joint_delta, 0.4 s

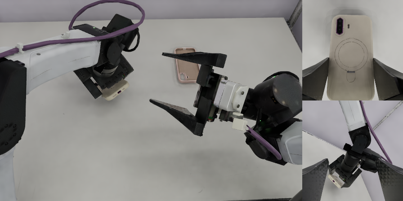R joints 33 70 25 69 -47 -27, 226 -25 303, 12 95 29, 67 -29 68, 88. L joints -33 113 86 -42 -26 -69, 396 105 87, 49 21 -84, 60 -78 15, 75. Camera -108 24 707, 58 -5 -81, -5 -100 2

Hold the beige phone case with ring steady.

R500500500500500500501 L562400522450738506487
